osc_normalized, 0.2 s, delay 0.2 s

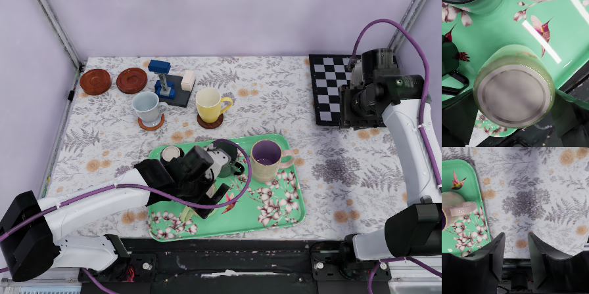R 301 -294 236, 48 1 -88, 1 -100 -1, 33. L 168 85 99, 35 -35 -87, -71 -71 0, 85. Camera -182 7 948, 51 2 -86, 0 -100 -3

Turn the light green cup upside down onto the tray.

[0.000, 0.000, 0.000, 0.000, 0.000, 0.000, 0.25, 0.000, 0.000, 0.000, 0.000, 0.000, 0.000, 0.00]
